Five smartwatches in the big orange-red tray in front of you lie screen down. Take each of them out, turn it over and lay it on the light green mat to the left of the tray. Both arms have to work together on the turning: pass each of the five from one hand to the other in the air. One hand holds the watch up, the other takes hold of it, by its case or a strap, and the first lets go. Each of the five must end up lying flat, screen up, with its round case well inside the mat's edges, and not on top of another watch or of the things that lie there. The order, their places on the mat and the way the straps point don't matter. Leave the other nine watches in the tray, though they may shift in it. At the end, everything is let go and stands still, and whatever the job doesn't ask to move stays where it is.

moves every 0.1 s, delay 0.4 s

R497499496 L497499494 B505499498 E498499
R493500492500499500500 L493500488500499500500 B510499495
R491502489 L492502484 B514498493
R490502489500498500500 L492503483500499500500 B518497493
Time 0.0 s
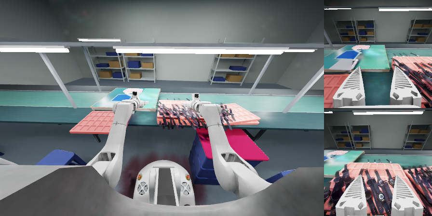C533 R564613439500544590600500500118e554591282 L451608439501541591600500499119e440591281 E500533

R490502489 L492502484500498500500 B520496491
R490503488499498500500 L492502484 B521495491
R490503488 L492502483 B522495491
R490502489 L492503483499499500500 B522495491
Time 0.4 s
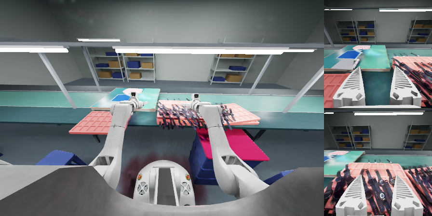C533 R562612437500544590600500500118e553592281 L449607435500541591600500500119e440593279 E500533

R490502489500498500500 L493503483 B522495491
R491502489 L493502484499498500500 B522495491
R492502488 L493502484 B522495491
R492502488499498500500 L493502483 B522495491
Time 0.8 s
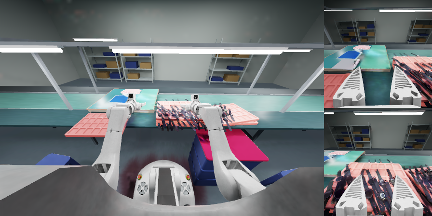C533 R558612431500544590600500500118e548594276 L445608431500541591600500500119e434595275 E500533

R491502488 L492502483500498500500 B522495491
R491502489 L493502483 B522495491
R491502489500498500500 L492502483 B522494490
R492502488 L492502483499499500500 B522494491
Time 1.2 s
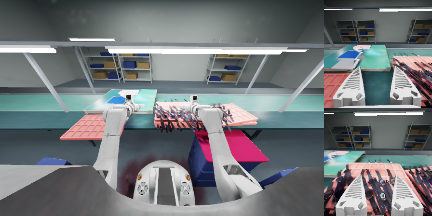C534 R557611429497544590600501503118e551594274 L444607425498541591600500503119e438596271 E500533

R491502488 L494502484499499500500 B522494491
R491503488499498499500 L494502484500499500500 B522495491
R492502488 L494502483500498500500 B522495491
R493502488 L494502483 B522495491
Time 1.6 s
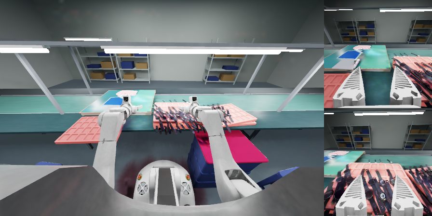C533 R554611430496544590600501504118e550596275 L441607424496541591600500504119e437598270 E500533

R492502488500498500500 L493502483 B522495491
R492502488 L493502483499499500500 B522495490
R491502488 L494502483500499500500 B522495491
R491502488499498500500 L494502483500498500500 B522495491
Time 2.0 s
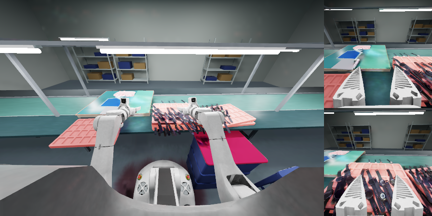C533 R549612422495544590600500506118e548597267 L437607414495541591600500506119e435599261 E500533

R492502488 L495501483 B522495491
R492501488 L494501483 B522495491
R492502488500498500500 L493502483499499500500 B522494490
R492502488 L495502483499499499500 B522495491
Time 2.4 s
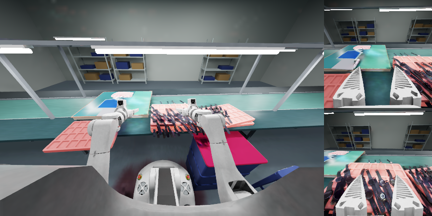C533 R548610419492544589600500509118e551596265 L435605408492541591600500509119e438598255 E500533

R491502488 L495502483500499499500 B522494491
R492501488500498500500 L497502483 B522495491
R493501488 L497501484500499500500 B522495491
R493501488 L496500484 B522495491
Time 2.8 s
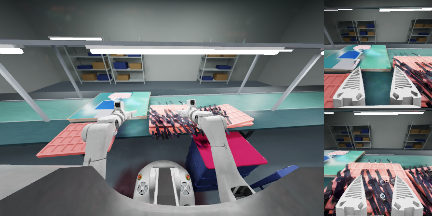C533 R545612414490544589599500512118e552598261 L432607401489541590599501512119e439600248 E500533

R492502488499498500500 L494500483500498500500 B522495491
R493502488 L494500483 B522495491
R492502488 L495500483 B522495491
R492502487500498500500 L495500484500499500500 B522495491
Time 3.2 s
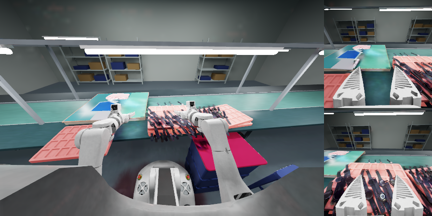C534 R545614407488544589599500513118e554602254 L433610392488542590599500512119e442603239 E500533

R493502487 L497500484500499499500 B522495491
R492501488 L496500484500498499500 B522495490
R493500489500498499500 L496500483 B522495490
R494500488 L495500483 B522495491
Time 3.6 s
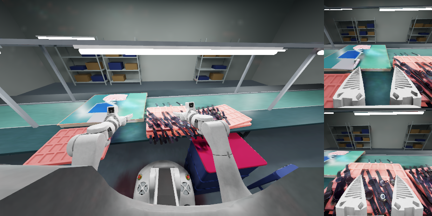C533 R537610405487544589599501514118e548598253 L425606388487542590599501514119e436598236 E500533

R493501487 L496500483500499500500 B522495491
R494502487500499500500 L497500484 B522495491
R494502488 L496500483501498500500 B522495491
R493501488500498500500 L496500483 B522495491
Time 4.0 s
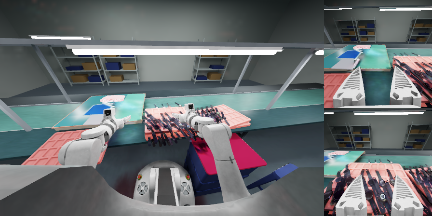C534 R537613401485544589599500516118e551601248 L425609382486542590599500516119e440600229 E500533

R494500488 L496501483 B522495491
R496500492 L498500490 B517496493
R498500497 L501500496 B512496496
B508497498
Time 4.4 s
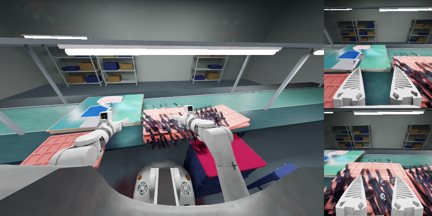C533 R537612398484544588598500518118e554600247 L426607377483541590598500518119e444596224 E500533

B505498499
L502499500
L502498500
L501499500
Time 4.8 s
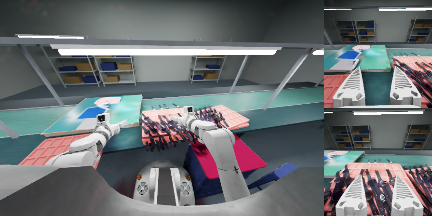C533 R534613394483544588598501519118e552601242 L423609372483541589598501519119e442597217 E500533

hold
hold
hold
R504503496499498499476
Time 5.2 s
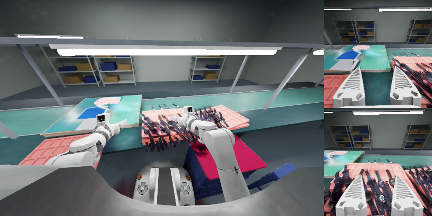C533 R534613394483544588598500519118e552601242 L423609371483541590598500518119e442597217 E500533

R509507493497496499476
R519513487495494498466
R524515482494491497478
R533522475491488496467
R539527470489486495479
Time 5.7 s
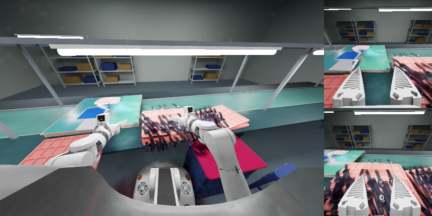C533 R535615392481546587598500521092e557601242 L423609371483541590598500518119e442597217 E500533

R542528469489485494480
R544531468488485494490
R539526474490488495495
R533520479492490495500
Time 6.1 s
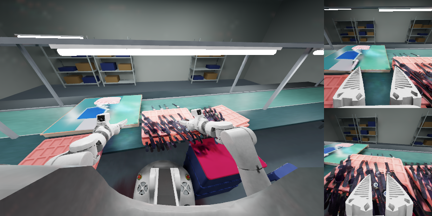C533 R547622383470556577593499537045e573601243 L423609371483541590598500518119e442597217 E500533

R522514484495492497500
R517509489497495498500
R508505494498498499500
R503501499
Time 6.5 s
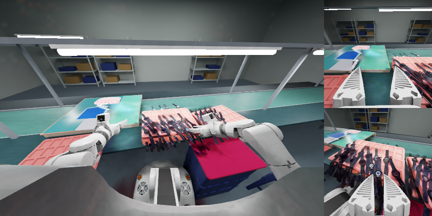C533 R561632372461568562584500554035e594595243 L423609371483541590598500518119e442597217 E500533

hold
hold
hold
hold
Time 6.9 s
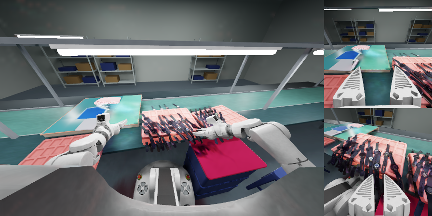C533 R565635370460571558582499557035e600592242 L423609371483541590598500518119e442597217 E500533

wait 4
R499506501
R497512502
R495516505500501500495
R496515506501502500495
R496512506
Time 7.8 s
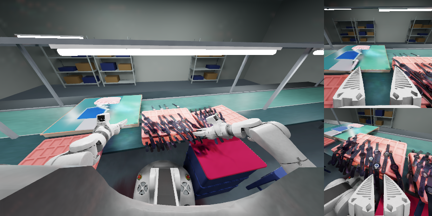C533 R565636369460571558582500557035e600592243 L423609371483541590598500518119e442597217 E500533

R496511504501502500500
R498510502
R499505501
R499504501
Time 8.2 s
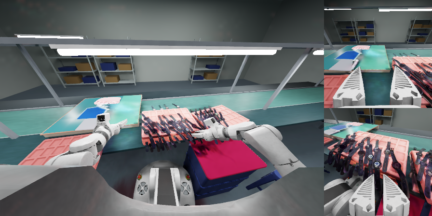C533 R563641371460571558583500556031e598594242 L423609371483541590598500518119e442597217 E500533

R499506502
R498506502
R499506503
R499505503501501500500
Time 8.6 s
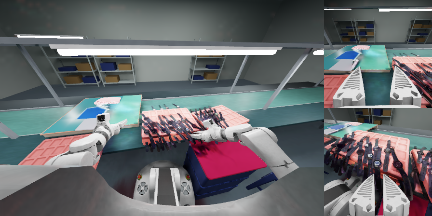C533 R562644372461571559584500555031e596595242 L423609371483541590598500518119e442597217 E500533

R499503503
R499501502500500500477
R500500501500500500477
R500499501501500500490
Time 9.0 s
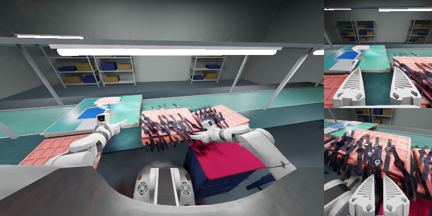C533 R562647372461571559584500555031e595595242 L423609371483541590598500518119e442597217 E500533

R500500500501500500490
R500500500500500500490
hold
hold
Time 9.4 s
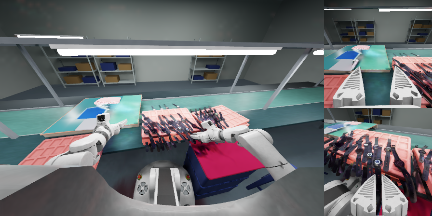C533 R562647372461571559584501554018e595595242 L423609371483541590598500518119e442597217 E500533

hold
hold
R500496500 L502500502499500497494
R500491500 L504500503499500495494
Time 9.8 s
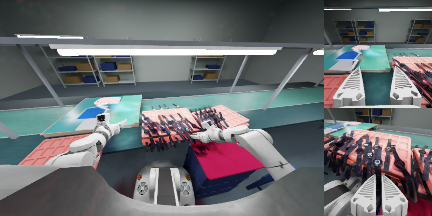C533 R561647372461571559584501554018e595595242 L423609371483541590598500518119e442597217 E500533

R499479501499500502490 L509499506500502491491
R498469501498501504490 L511498508500503488494
R494458502497501508490 L515499511499504484491
R489451503495501512490 L519500514499504481494
R480452506493501516490 L521499516500505478491e505507533
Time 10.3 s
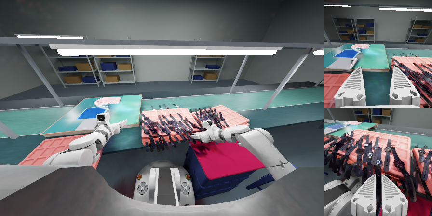C533 R562644372461571558584502554018e595595244 L425609373487543589598493517109e444598221 E500533

R472454509491502518490 L523498517500505476495e502506534
R462464512490503521490 L522499517499505477492
R458470513487504523490e520479536 L521499517499506477494
R443475515485504527490e500489538 L518502516498506477491e467498515
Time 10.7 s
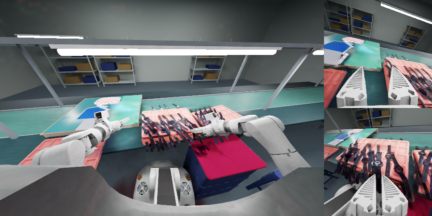C533 R557628372450569553583520552018e597593254 L431610377505545589594467511096e446601230 E500533

R431480518484504529490e480499538 L518503517497506476494e473498518
R428483521485504529490e465506535 L516502518498505476491
R435486520488503525490 L515502517498505478494
R437489517489503524490 L521500516499506477492e487498518
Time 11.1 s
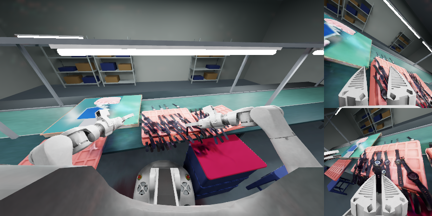C533 R541620375435561546576547546018e598590266 L442609383527541587579439504084e441601239 E500533

R435489515489502524490 L518502516498505478494
R435489514488502524490e472503511 L518501516498505478491
R436488514488502525490e476501509 L521499516499506477494e482494516
R446493518489504522490 L520499515499506478500e477493513
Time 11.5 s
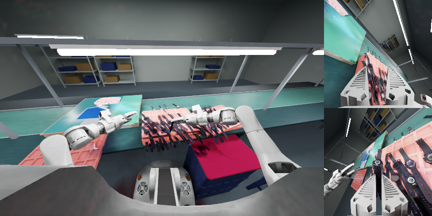C533 R515616382418542539554579529018e586592276 L450610390546530583553415501072e434601247 E500533

R443490516489503522490 L513504514498504480500
R449490512490502520490 L512501512499503484500
R458491510492502516490 L511499511500503486500e482492513
R471494508495502511490e485497506 L508500508500503491500e479491508
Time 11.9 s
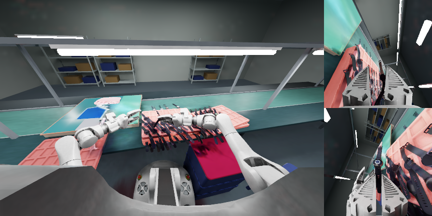C533 R490614387409519536526596513018e573593281 L458610396560514579523403499062e430599254 E500533

R478495505497501508490e491497505 L500504505499501495500
R492496505499501504490 L500500503
R497496503 Le494497500
R499497501 Le495498499
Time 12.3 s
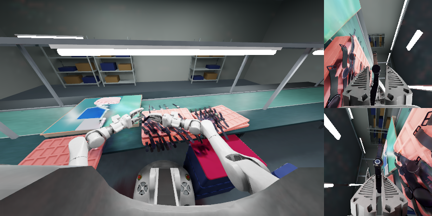C533 R472612390407503537503600501018e563592284 L463610400565501576502400500062e424597259 E500533

R499498501 L498502499
R499498501
R499498501
R499498500 L501501499
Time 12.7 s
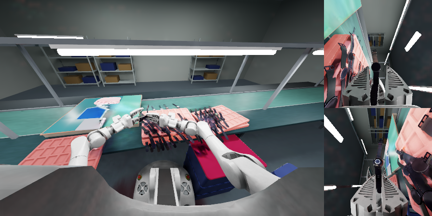C533 R470611391407500538500600500018e561592285 L464609401566499576499400500062e421595260 E500533

hold
hold
hold
hold
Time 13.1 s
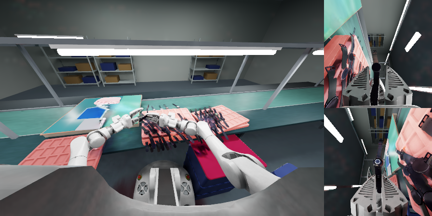C533 R470611391407500538500600500018e561592285 L463610400565500576499400500062e421595260 E500533

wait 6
L506501506
L511502510
L509499513
L504498509e489494503
L503497508e486493502
L497501507
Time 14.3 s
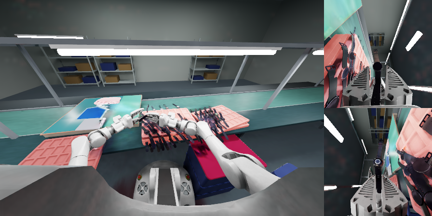C533 R470610391407500538500600500018e561592285 L466611402566501575501400500062e421595260 E500533

L500499507
L502497507
L503497508
L503497508e494496505
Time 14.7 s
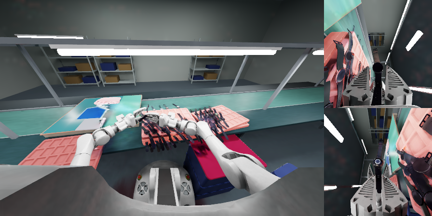C533 R470610391407500538500600500018e561592285 L469611404566501575501400500062e419594262 E500533

L502497507e493495505
L496498505500499499468
L497498503500499499468
L498497502501499499487
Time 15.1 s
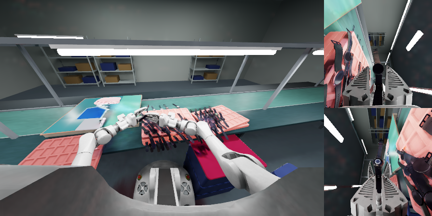C533 R470610391407500538500600500018e561592285 L472611406567500575500400500062e419593264 E500533

L498497502501499499490
L498497502500499499490
L498498502500500499490
L498498501
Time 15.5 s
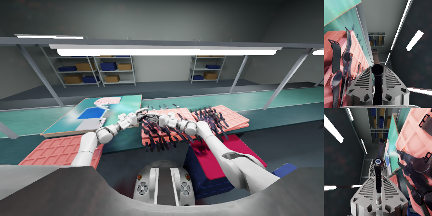C533 R470611391407500538500600500018e561592285 L471611407566500575500400500041e417592264 E500533

L498498501
L498498501
L498498501
L498498501
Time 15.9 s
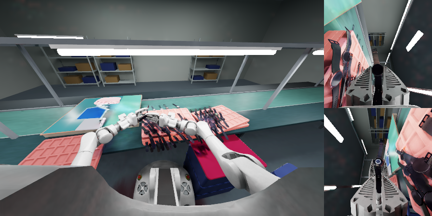C533 R470611391408500538500600500018e561592285 L471611407566500575500400500041e417592265 E500533

L498499501
L498499501
L498499501
L498499501
L498499501
L498499501
L498499501
L498499501
R500500500500500500523 L498499501
R500500500500500500523 L498499501
R500501500499500499516
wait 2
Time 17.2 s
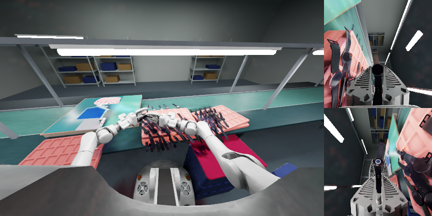C533 R470610391408499538499600500023e561592285 L471611408566500575500400500041e417592265 E500533

hold
hold
R505501498501500499500 L498500498500500501490
R510501496502499498500 L494500496500500503490
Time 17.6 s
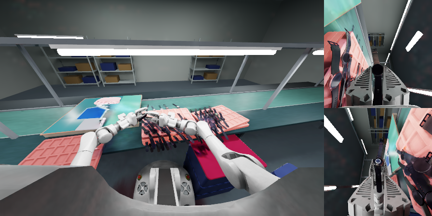C533 R470610391407500538500600500037e561592285 L470611408566500575500400500041e417592265 E500533

R520503494503499494500 L483502497499500507490
R526504492505499491500 L475504498498501510490
R535505488508498487500 L462504501497501515490
R542508486509497484500 L452503504496501520490
R547510486511497481500 L443503509496501524490e460464513
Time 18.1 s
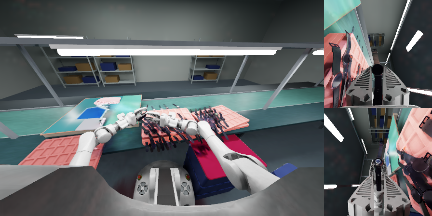C533 R474610390407502537504600502037e564593283 L467611407566503575504400501041e414590265 E500533

R549512486512496479500e550494489 L439503513496501526490e459455518
R550513487513496477500e554490488 L429506516495500527490
R553513489514497477500 L429504517495500527490
R552513488514497477500 L430503516495501528490
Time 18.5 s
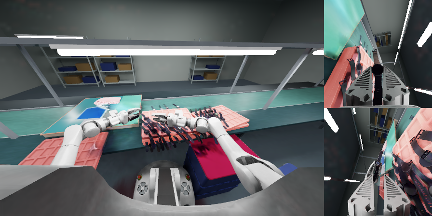C533 R489611385408516535523596516037e576593280 L451613408564523573528404506041e405582268 E500533

R551511488513497478500 L430501516496501528490
R550511486513496478500 L430498517497501527490
R550511485513496477500e546475478 L430497517496500526490e491449526
R551510486513496477500e546472475 L432496518496500526490e497452527
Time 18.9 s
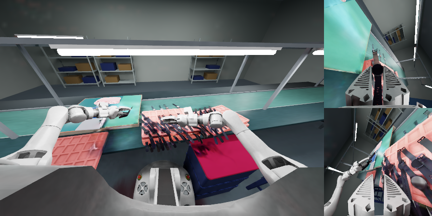C533 R508616380414537536549580535037e595589274 L424618414551551569562423512041e393564277 E500533

R552512487513496477500 L429494520498499526490
R549513487513497478500 L444501518499500523490
R545516485512496479500 L456510515498501522490
R539523484510496481500 L472523511498501519490
